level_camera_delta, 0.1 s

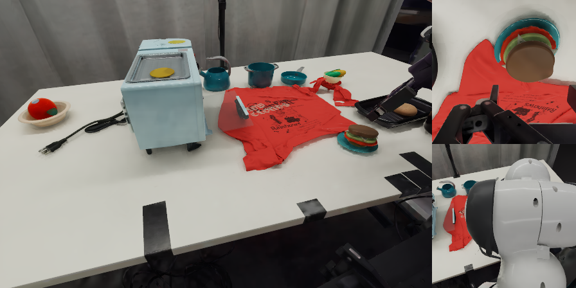R 407 298 487, -42 88 22, -69 -15 -71, 79. Camera 391, -2 62 78, 100 3 0

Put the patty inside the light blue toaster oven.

R505515492501499499501
